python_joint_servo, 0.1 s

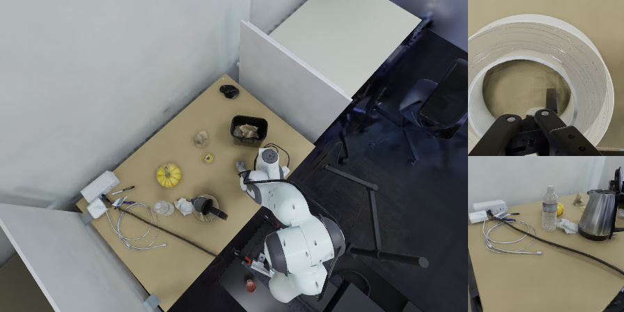R joints -4 7 -31 -147 9 154 -38, 365 -269 26, 0 0 -100, 9 100 0, 60. Camera 273 49 1300, 21 -22 -95, -75 -66 -1
arm.servo_j([-0.072, 0.120, -0.539, -2.561, 0.160, 2.679, -0.667])
arm.gripper.move(0.060)

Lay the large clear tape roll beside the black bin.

arm.servo_j([-0.076, 0.148, -0.530, -2.546, 0.193, 2.689, -0.693])
